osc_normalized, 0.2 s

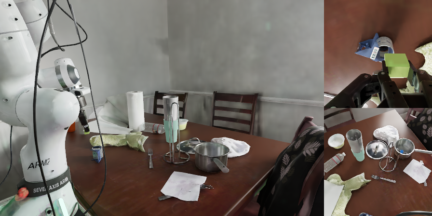R 259 310 157, 15 -11 -98, 40 92 -4, 32. Camera -122 -620 443, 69 70 -21, 71 -71 -4

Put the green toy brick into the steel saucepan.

[0.180, -0.165, 0.182, -0.005, 0.016, 0.162, 1.00]
